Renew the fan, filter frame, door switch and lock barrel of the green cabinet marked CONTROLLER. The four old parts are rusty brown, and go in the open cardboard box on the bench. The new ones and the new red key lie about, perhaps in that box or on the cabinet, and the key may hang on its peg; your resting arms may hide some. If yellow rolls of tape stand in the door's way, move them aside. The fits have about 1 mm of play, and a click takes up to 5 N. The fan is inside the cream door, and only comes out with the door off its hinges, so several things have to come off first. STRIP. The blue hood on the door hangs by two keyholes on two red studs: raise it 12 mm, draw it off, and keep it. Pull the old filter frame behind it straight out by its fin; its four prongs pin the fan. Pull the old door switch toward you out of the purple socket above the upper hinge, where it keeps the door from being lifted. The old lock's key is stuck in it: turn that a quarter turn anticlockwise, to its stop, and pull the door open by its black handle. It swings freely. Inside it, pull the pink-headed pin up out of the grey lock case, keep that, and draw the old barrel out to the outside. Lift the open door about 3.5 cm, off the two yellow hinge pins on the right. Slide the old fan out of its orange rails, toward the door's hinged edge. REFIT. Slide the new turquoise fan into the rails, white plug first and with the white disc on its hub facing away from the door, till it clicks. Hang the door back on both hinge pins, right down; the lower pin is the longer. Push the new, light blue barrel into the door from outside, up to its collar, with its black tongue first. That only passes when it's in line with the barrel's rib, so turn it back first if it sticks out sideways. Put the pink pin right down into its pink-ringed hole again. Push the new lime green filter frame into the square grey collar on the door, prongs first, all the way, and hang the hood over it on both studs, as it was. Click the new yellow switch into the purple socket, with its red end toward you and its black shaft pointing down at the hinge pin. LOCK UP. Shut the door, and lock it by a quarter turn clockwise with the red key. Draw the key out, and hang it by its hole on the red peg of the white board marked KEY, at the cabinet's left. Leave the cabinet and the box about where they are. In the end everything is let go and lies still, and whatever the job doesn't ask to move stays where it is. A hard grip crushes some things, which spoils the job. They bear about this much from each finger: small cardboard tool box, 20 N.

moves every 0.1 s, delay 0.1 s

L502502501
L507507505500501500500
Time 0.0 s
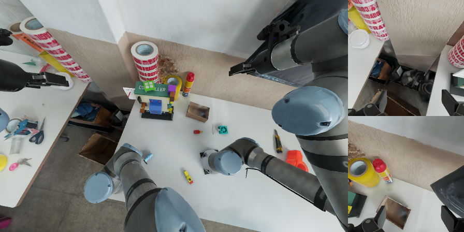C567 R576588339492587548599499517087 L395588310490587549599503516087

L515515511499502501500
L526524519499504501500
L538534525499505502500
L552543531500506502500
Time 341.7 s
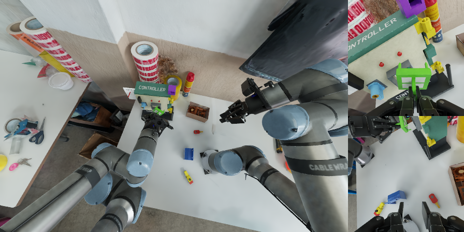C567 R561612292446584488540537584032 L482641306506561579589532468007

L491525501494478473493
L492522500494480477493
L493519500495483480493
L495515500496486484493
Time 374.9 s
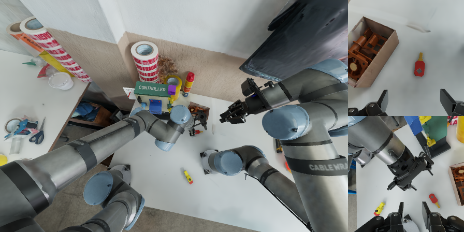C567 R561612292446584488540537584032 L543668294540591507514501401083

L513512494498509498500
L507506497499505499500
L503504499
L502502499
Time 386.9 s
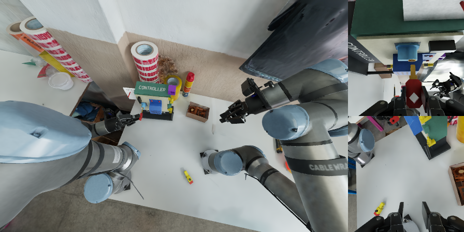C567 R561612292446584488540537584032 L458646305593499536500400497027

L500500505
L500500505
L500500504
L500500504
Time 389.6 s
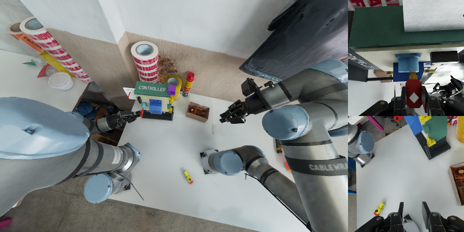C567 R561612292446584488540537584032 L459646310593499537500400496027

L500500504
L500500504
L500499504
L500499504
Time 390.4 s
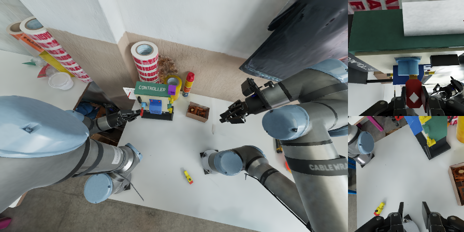C567 R561612292446584488540537584032 L459646312593498537500400496027

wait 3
L500500500501500505490
L500500500501500510490
L500500500502500518490
L501500499502499523490
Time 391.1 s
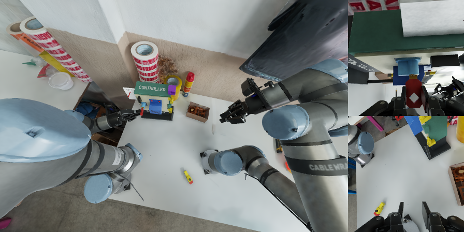C567 R561612292446584488540537584032 L459646312593505536507400496027

L501500499503499528490
L500500499503499530490
L500500500503499532490
L500500500503499533490
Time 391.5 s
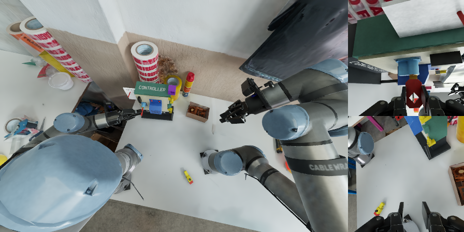C567 R561612292446584488540537584032 L459646312590524537528404494027

L500500500503499533490
L500499500503499533490
L500499500503499533490
L499499500503499533490
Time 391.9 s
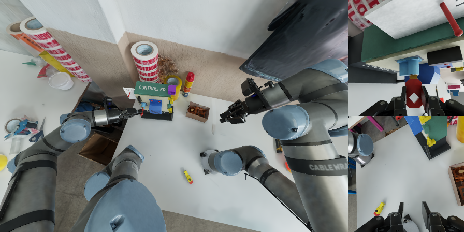C567 R561612292446584488540537584032 L459646312580547538553415493027

L500499500503499533490
L499499500503498533490
L500499500503498533490
L500499500504498533490
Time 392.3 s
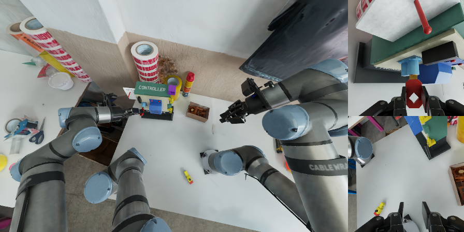C567 R561612292446584488540537584032 L459646312564566539574433492027

L499499500504498533490
L499498500504499533490
L499498500504499533490
L499498501504499533490
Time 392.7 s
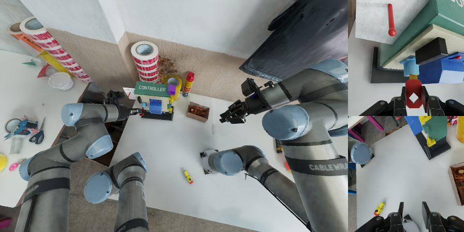C567 R561612292446584488540537584032 L459646312543580540590456491027

L499497501504498533490
L499497502504498533490
L500497502504498532490
L500497502504498532490
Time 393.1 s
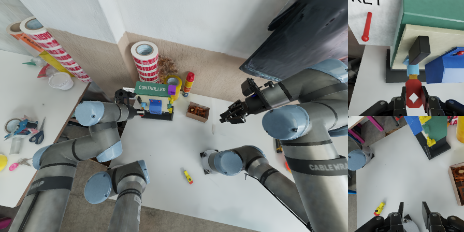C567 R561612292446584488540537584032 L459646312519589542598483491027

L500497502504499529490
L500497502504499526490
L500497501503499519490
L500497501502499512490
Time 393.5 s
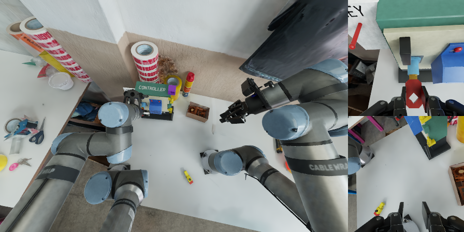C567 R561612292446584488540537584032 L459646312498590544599507491027

L500498501501499505490
L499499500501500501490
L499499500500500497490
L499499500500500494490
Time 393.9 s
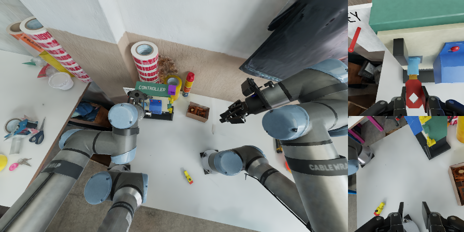C567 R561612292446584488540537584032 L459646312494589545599511492027

L499500500500500493490
L499500500500500493490
L499501497500500495490
L498501495500500497490
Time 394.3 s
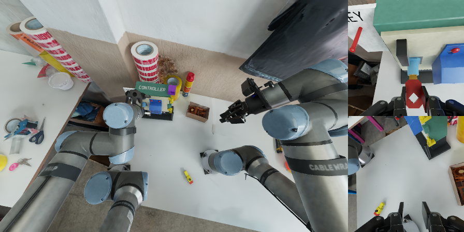C567 R561612292446584488540537584032 L459645312499589545599506491027

L498501491
L498501488
L498501485
L498500482
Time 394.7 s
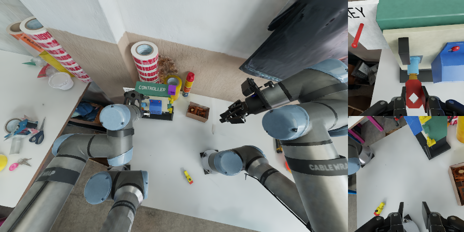C567 R561612292446584488540537584032 L459645310500589545600504491027

L498498480499498499490
L498495479
L498494480500497499490
L499491481501491497490
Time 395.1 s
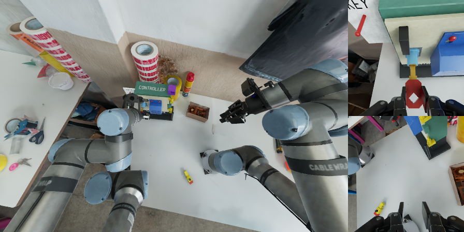C567 R561612292446584488540537584032 L459644306500589545600504492027

L499488482502486495490
L499490486502487495490
L500489486503482493490
L500489486503479492490
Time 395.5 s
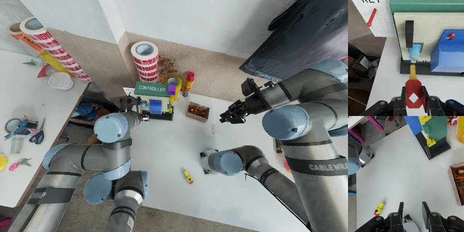C567 R561612292446584488540537584032 L459641302499588547600500502027

L500487485504475490490
L500487485505473488490
L500485484506471487490
L500485484506471487490
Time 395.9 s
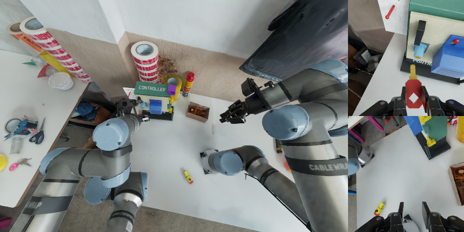C567 R561612292446584488540537584032 L459638299496587550597491523027

L499485484507471486490
L499485484507471486490
L499487485506474487490
L498489487506476488490
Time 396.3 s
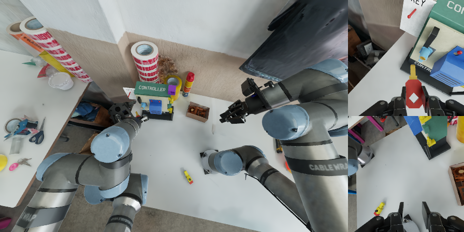C567 R561612292446584488540537584032 L459634295494584554587479544027

L499493490504483491490
L499495493503489494490
L499498496501494497490
L499500497500497499490
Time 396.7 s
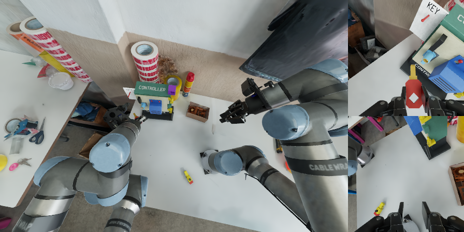C567 R561612292446584488540537584032 L459632293492583556579471554027

hold
hold
hold
hold
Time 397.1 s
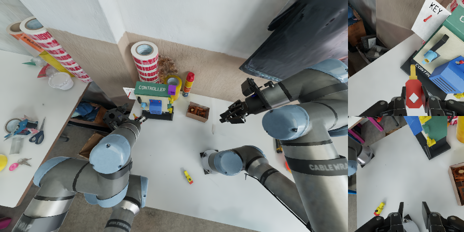C567 R561612292446584488540537584032 L459632293491583555578471555027

hold
L500500501501499499490
L500500502501497497490
L500500504501494494490
L499501506502490491490
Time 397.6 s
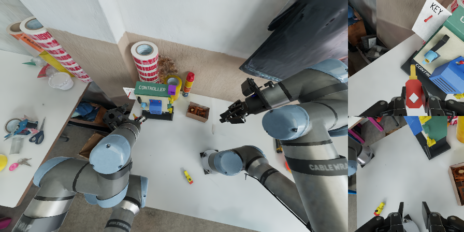C567 R561612292446584488540537584032 L459632293492583556577470556027

L498502508502485487490
L498503510503481483490
L497503512504476480490
L497504514504472476490
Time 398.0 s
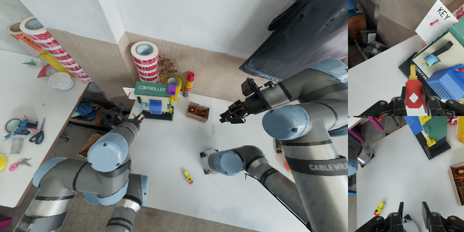C567 R561612292446584488540537584032 L458632295494582556565460565027

L496503516505469473490
L495503518505466470490
L494502519505464468490
L492502521506462465490
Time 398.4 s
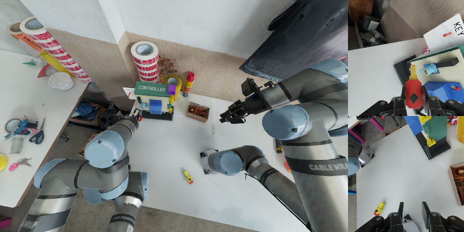C567 R561612292446584488540537584032 L457633299498580559530444577027

L491501522506460464490
L490500522506459462490
L489499523506459461490
L488498523506459460490
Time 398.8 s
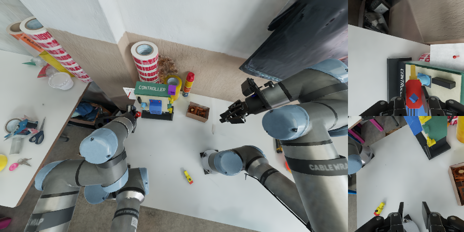C567 R561612292446584488540537584032 L455633304501577563491437577027

L487497523506459459490
L486496522506460459490
L486495521506461459490
L485494520506463460490
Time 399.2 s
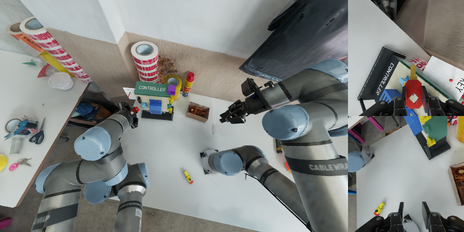C567 R561612292446584488540537584032 L452632309504573568446444563027

L485494519506464461490
L485494518505466463490
L485494517505469464490
L485494516505472466490
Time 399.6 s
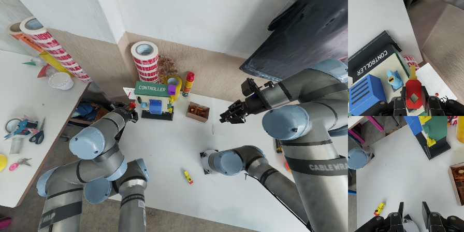C567 R561612292446584488540537584032 L448630314505567574415464539027

L486494514505474469490
L487494512504477472490
L489495510504480476490
L490495508503484479490
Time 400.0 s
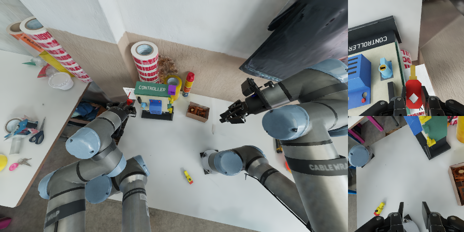C567 R561612292446584488540537584032 L445629317506563578403486519027

L492497507503487484490
L494498505502491488490
L496499503501494492490
L498500502501497496490
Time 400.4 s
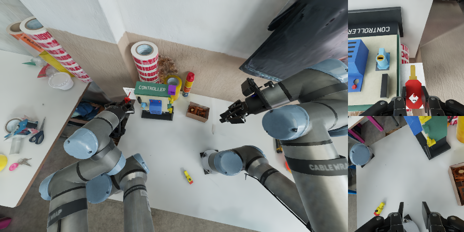C567 R561612292446584488540537584032 L443628318506560580400498508027

hold
hold
hold
hold
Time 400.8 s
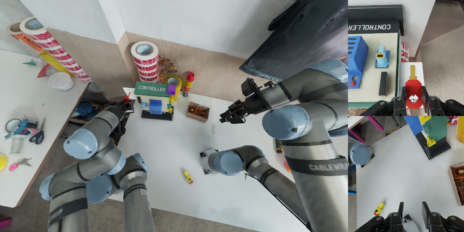C567 R561612292446584488540537584032 L443628319506559580400500507027

hold
hold
L500502502501500499490
L500502504
L500503505503500499490
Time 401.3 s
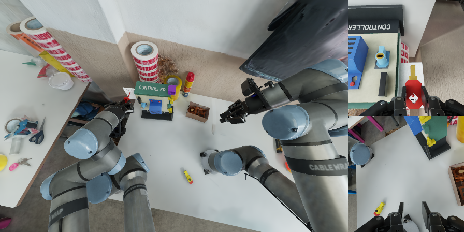C567 R561612292446584488540537584032 L443628319506559581400500507027

L501503505
L501503505503499500490
L501502505503499500490
L501502505504499500490
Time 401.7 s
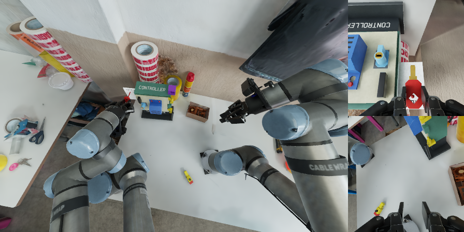C567 R561612292446584488540537584032 L443629320506557582400500506027

L501502505503500500490
L501502504
L501501504
L501501504
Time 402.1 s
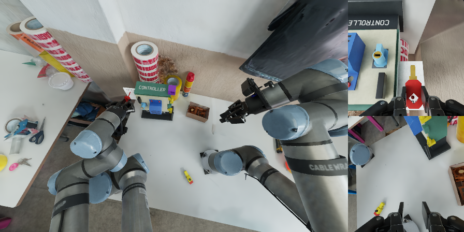C567 R561612292446584488540537584032 L443630321505555583400500506027

L501501503501500500490
L501500503
L501500503
L501500504
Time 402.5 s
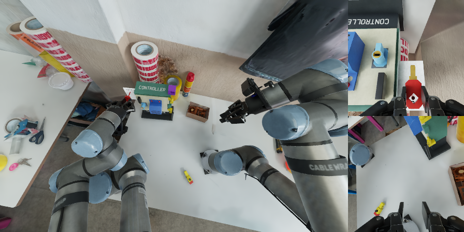C567 R561612292446584488540537584032 L443630322505555584400500506027

L501500504
L501499504
L500499504
L500499504
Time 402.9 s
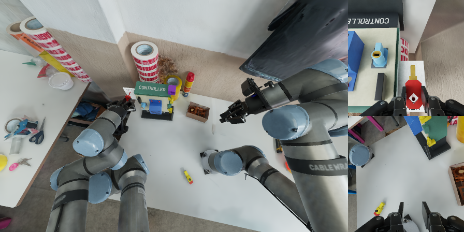C567 R561612292446584488540537584032 L443630323505555584400501506027

L500499504
L500499503
L500498502
L500498502
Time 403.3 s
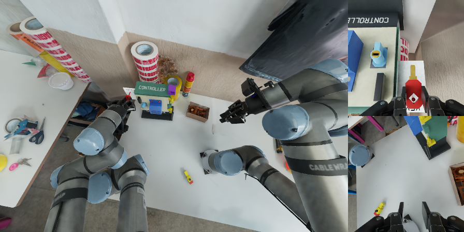C567 R561612292446584488540537584032 L443630324505555584400501506027

L500498501
L500498501
L500498501
hold
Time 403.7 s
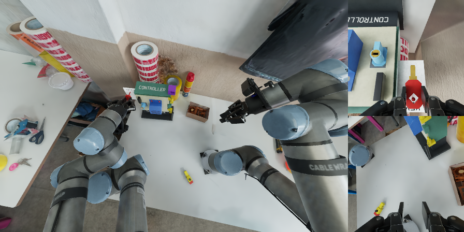C567 R561612292446584488540537584032 L443630324505554584400500506027

hold
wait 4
L501501501
L501501503
L501503507
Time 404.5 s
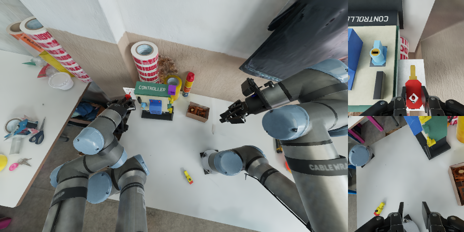C567 R561612292446584488540537584032 L443630324505554584400500506027

L501504510
L501505511
L501505510
L501504507500500500514
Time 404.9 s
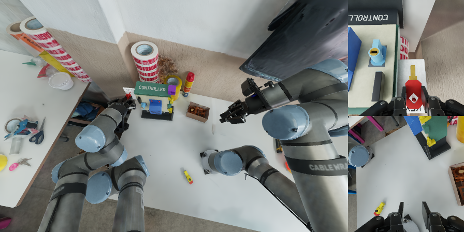C567 R561612292446584488540537584032 L444631327505554584400500506027

L500503504500500500510
L500502502500500500510
L500501501500500500510
L500500501500500500508
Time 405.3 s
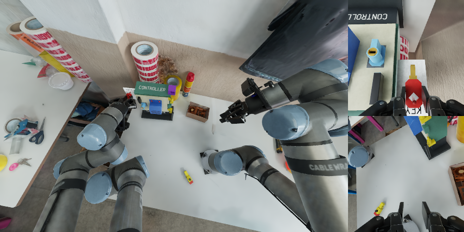C567 R561612292446584488540537584032 L444631328505554584400500506039

hold
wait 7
L499497495
L499494490
L498492486
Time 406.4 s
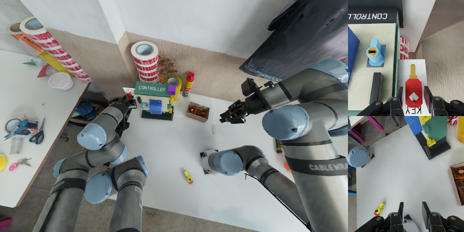C567 R561612292446584488540537584032 L444631327505554584400500506037

L499491482499502501500
L500491480498503502500
L500492480497504503500
L501493484497504503500
